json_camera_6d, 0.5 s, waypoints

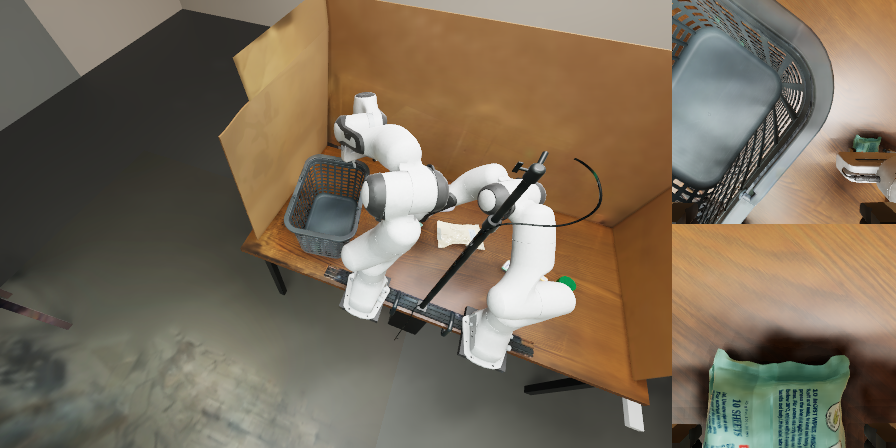R 379 -48 1550, 1 55 84, 93 -31 20, 77. L 122 -261 1265, 7 68 73, 92 -33 21, 77. Camera 1300, 0 -54 -84
{"right": {"position": [0.379, -0.048, 1.550], "rotation": [-0.371, -0.777, 0.509, 0.929, -0.315, 0.196], "gripper": 0.077}, "left": {"position": [0.122, -0.261, 1.265], "rotation": [-0.381, -0.660, 0.647, 0.922, -0.326, 0.211], "gripper": 0.077}}

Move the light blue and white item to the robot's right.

{"right": {"position": [0.379, -0.040, 1.563], "rotation": [-0.370, -0.777, 0.509, 0.929, -0.314, 0.197], "gripper": 0.078}, "left": {"position": [0.122, -0.261, 1.265], "rotation": [-0.381, -0.660, 0.647, 0.922, -0.326, 0.211], "gripper": 0.078}}
